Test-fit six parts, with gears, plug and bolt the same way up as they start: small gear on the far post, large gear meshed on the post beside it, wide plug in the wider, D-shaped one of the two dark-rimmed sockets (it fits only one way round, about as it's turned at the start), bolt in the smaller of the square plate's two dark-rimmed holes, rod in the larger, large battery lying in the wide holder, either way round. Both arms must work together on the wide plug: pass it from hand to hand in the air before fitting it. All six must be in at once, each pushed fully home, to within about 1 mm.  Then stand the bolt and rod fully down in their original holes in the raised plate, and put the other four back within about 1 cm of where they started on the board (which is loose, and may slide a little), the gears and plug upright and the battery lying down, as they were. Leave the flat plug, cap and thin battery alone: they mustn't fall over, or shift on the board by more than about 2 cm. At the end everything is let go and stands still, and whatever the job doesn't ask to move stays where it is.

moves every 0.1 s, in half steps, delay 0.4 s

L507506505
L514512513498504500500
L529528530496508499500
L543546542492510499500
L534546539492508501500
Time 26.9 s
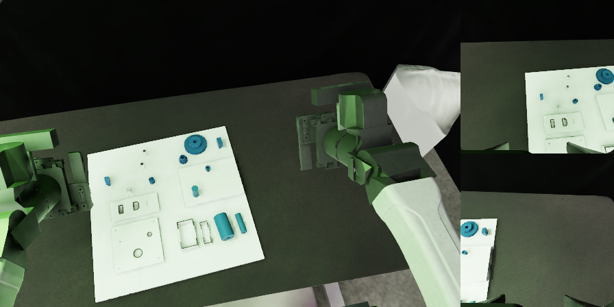C560 R547653340483569570598505519074 L427654319486569571599504516074

L535550541492506501464
L537550543492506501464
L544558550492508501478
L551564554490510500500
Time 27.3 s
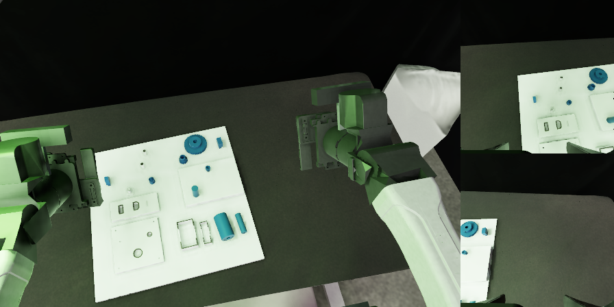C560 R547653340483569570598505519074 L432656323490569572599504510074

L551560558492510501508
L548552559494510501500
L550548562496510501500
L550548562496510501500
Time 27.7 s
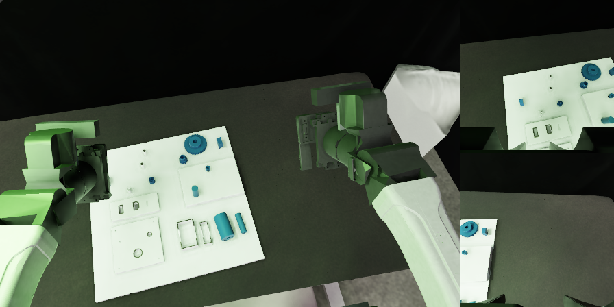C560 R547653340483569570598505519074 L440664329494572569600504504035

L550550560494512499500
L551554558494512501500
L553558556494512501500
L555558555492512501500
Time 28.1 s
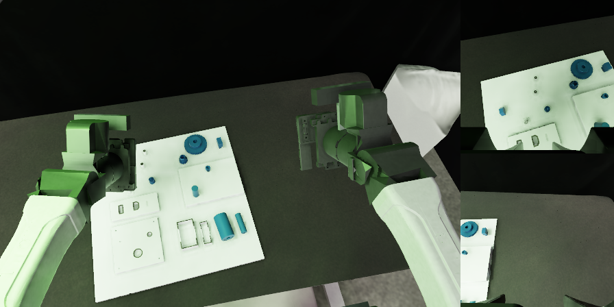C560 R547653340483569570598505519074 L448672337499575566600504497037

L557560555492514499500
L555558555492514499500
L548556547492512499500
L544552538492512501500
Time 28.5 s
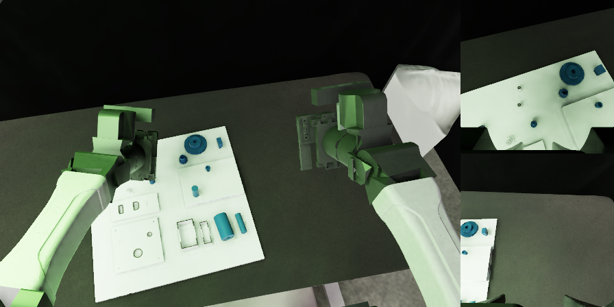C560 R547653340483569570598505519074 L457679346503577564599505490037

L535548531492510501500
L528544523492510501500
L523542518492508501500
L515538509492508501500
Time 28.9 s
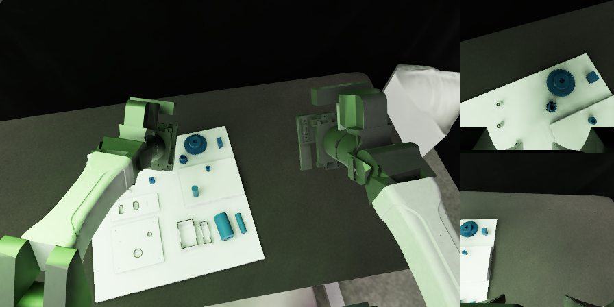C560 R547653340483569570598505519074 L465686354507579561599504484037

L513538504492506501500
L512538502491506503500
L513540504493506503500
L513542504493506503500
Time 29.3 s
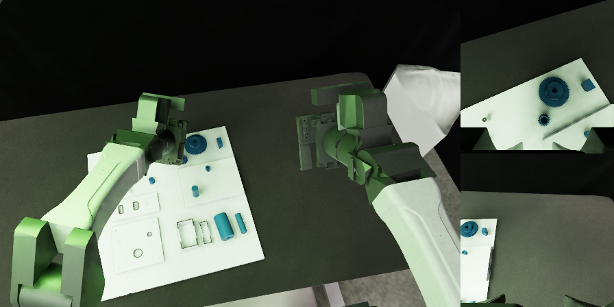C560 R547653340483569570598505519074 L469689359509579561598503481037

L509538504493506503500
L507536505494504501500
L505532507494504501500
L503530505496504501500
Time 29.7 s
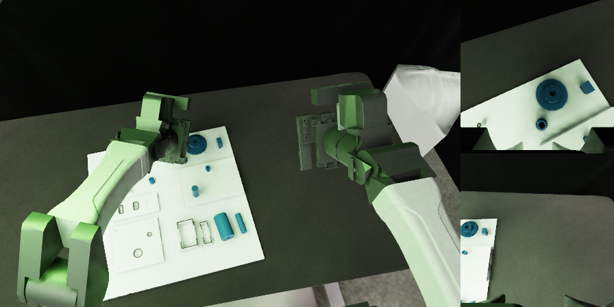C560 R547653340483569570598505519074 L471692360510580560598503480037

L504528501496504501500
L502528498494504501500
L501530496494504501500
L501530496494504501500
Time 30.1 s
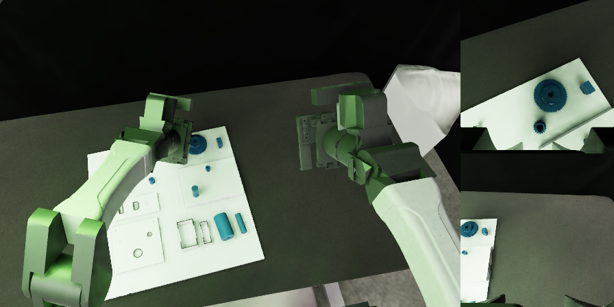C560 R547653340483569570598505519074 L471693361510580560598503479037

L501526496494502501500
L501518496
L501510496
hold
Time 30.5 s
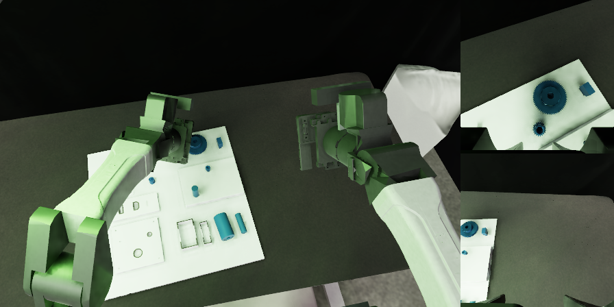C560 R547653340483569570598505519074 L471694362511580559598503479037

hold
hold
L501506504
L503512509
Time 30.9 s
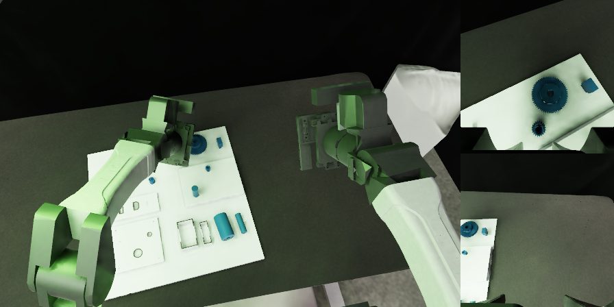C560 R547653340483569570598505519074 L472697361511581557597503478037

L506518513
L505520517
L507514519
L506506521
L507500519
L507500519
L507502519
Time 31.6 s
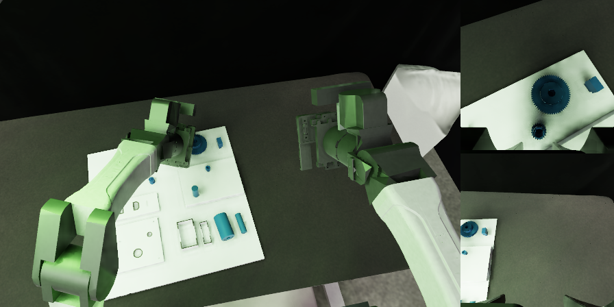C560 R547653340483569570598505519074 L472700362510582556597503478037

L507506518
L506504513
L506500509
L505496509
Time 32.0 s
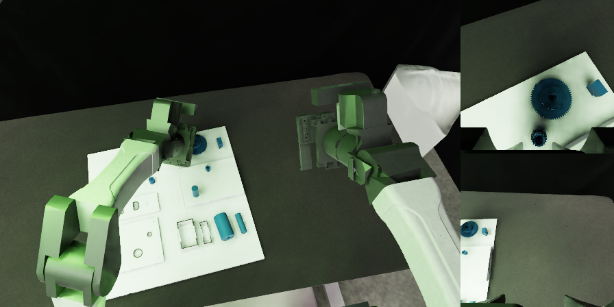C560 R547653340483569570598505519074 L472702363511582556597503478037

L505494509
L505494509
L505494509
L505496507
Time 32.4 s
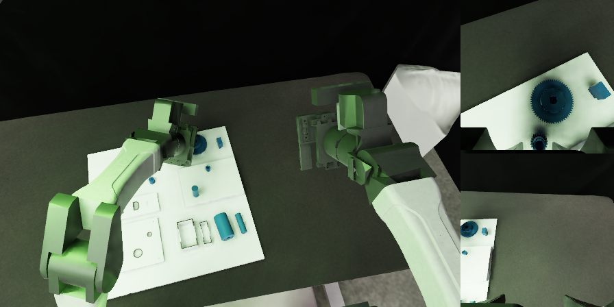C560 R547653340483569570598505519074 L472703364511582556597503478037

L503498505
hold
hold
hold
hold
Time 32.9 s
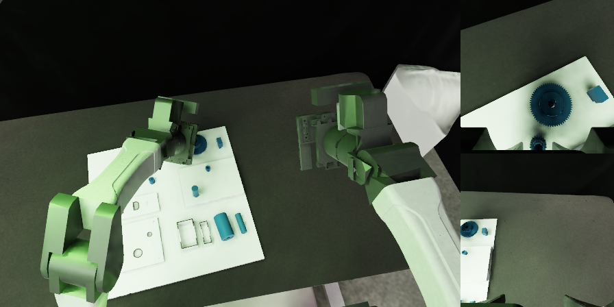C560 R547653340483569570598505519074 L473702365511581557597503478037

hold
L498500500500500502463
L498500500500500502464
L500500500500500500477
L500502498500500500489
L498502498500500502489
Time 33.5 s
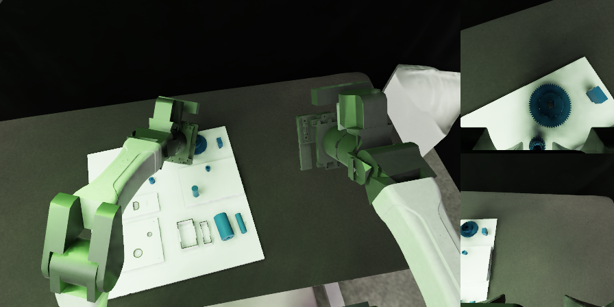C560 R547653340483569570598505519074 L473703366511581557597503477030

L498502498500500502489
L498496498
L500492498
L498478498
L499466496
L499450496
L497438493
L483432493500498500490
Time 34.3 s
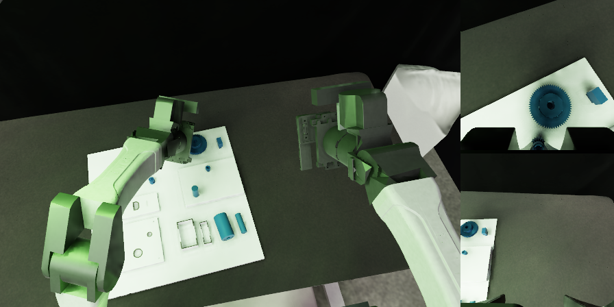C560 R547653340483569570598505519074 L473702366511581558597503477012

L470430495502494498490
L442436496506488499490
L421434500513484498490
L422436502514484499490
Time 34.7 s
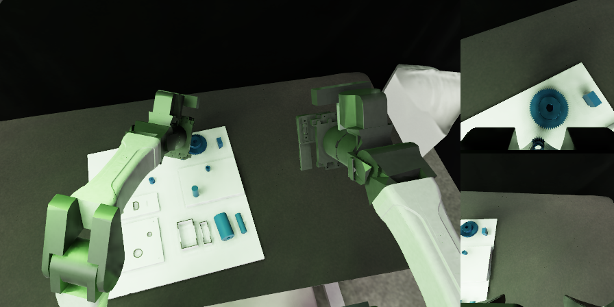C560 R547653340482569570598505519074 L474697367511581558597503477012

L418444506516482499490
L419452510519484497490
L427460509517486497490
L429464510517486497490
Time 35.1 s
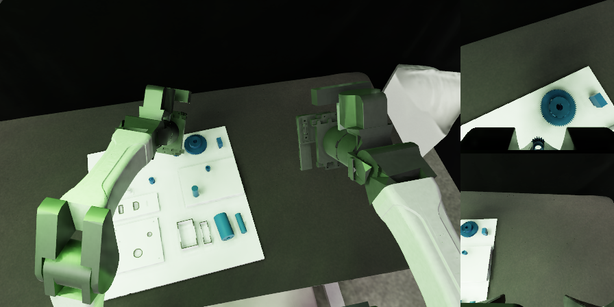C560 R547653340482569570598505519074 L465693367507580559599503483012

L435462513519486497490
L458460509516492499490
L473466505516494499490
L483474505514496499490
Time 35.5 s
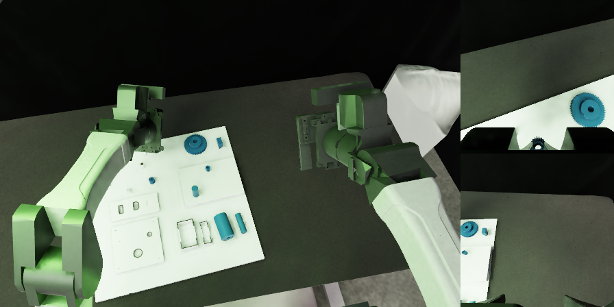C560 R547653340483569570598505519074 L455692368503578562600504491012

L489484502513498498490
L489490502511498498490
L489484502510498500490
L492486501508500499490
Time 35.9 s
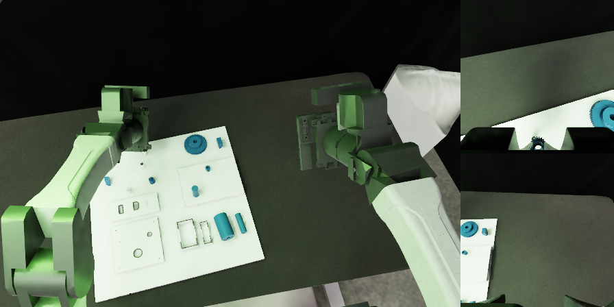C560 R547653340482569570598505519074 L448692370500576565600503496012

L492488501508500499490
L492492499506498499490
L492498497
L492498499
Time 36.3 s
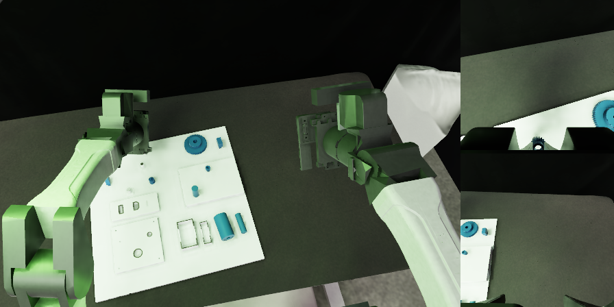C560 R547653340482569570598505519074 L448694370500575567600503497012

L490498498
L491498496
L491500496
L491500494
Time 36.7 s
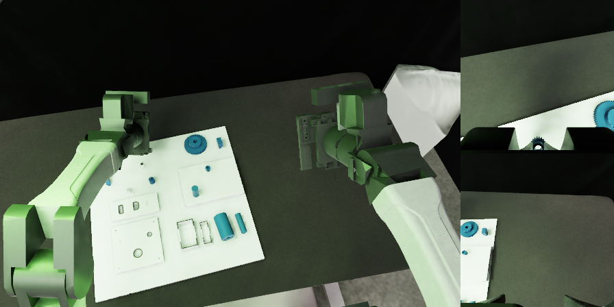C560 R547653340482569570598505519074 L448695371500573568600503497012

L491498494
L491498494
L491498492
L491498492
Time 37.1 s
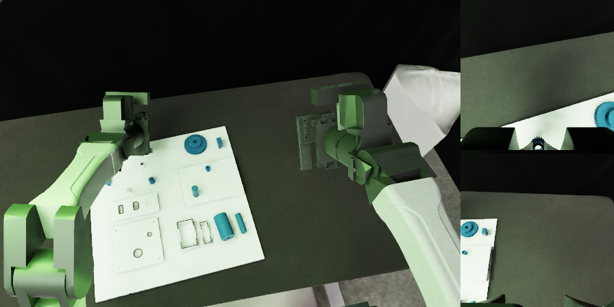C560 R547653340482569570598505519074 L448696371500573569600503497012

L493496495
L494490499
L498486502
L500486502
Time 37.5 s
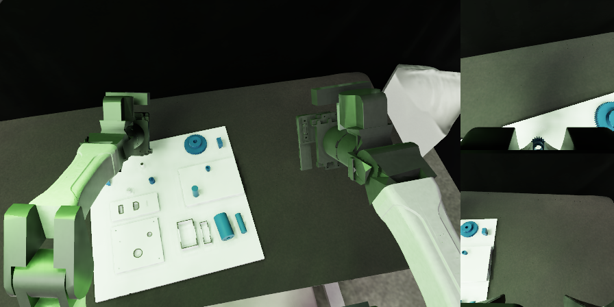C560 R547653340482569570598505519074 L448696371500573568600503497012

L502486500
L502486500
L502488502
L502494502
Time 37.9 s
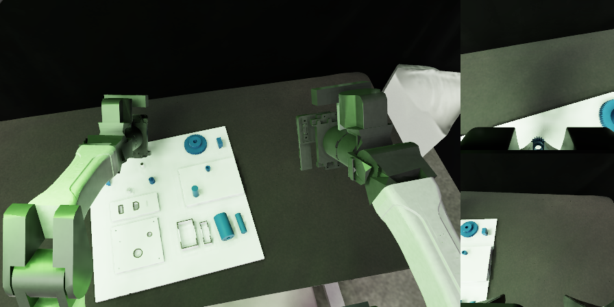C560 R547653340482569570598505519074 L447697370499573568600503498012

hold
hold
hold
L500506500
